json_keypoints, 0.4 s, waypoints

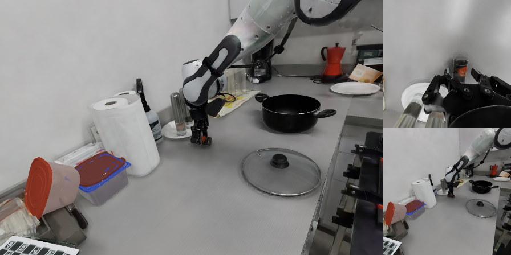R 736 -7 26, -2 -1 -100, -24 97 -1, 68. Camera 234 589 483, 61 -65 -45, -77 -62 -14
{"arm": {"points": [738.6, -5.8, 146.2, 747.1, -49.9, 26.5, 725.5, 35.8, 26.0]}}

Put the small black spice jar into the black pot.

{"arm": {"points": [745.3, -6.7, 140.4, 756.1, -49.4, 20.4, 734.7, 35.9, 20.4]}}
